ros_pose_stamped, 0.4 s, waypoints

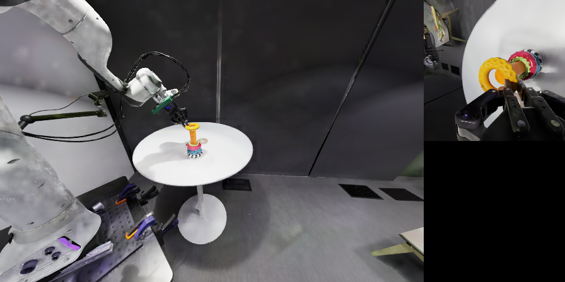R 564 128 219, 37 -44 -82, -53 62 -57, 14. Camera 192 -485 498, 61 63 -49, 72 -70 -1
pose: {position: {x: 0.5638, y: 0.1281, z: 0.2191}, orientation: {x: -0.329, y: 0.896, z: -0.282, w: 0.100}}
gripper: {position: 0.0137}

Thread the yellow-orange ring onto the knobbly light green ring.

pose: {position: {x: 0.5595, y: 0.1287, z: 0.1827}, orientation: {x: -0.327, y: 0.896, z: -0.282, w: 0.103}}
gripper: {position: 0.0000}
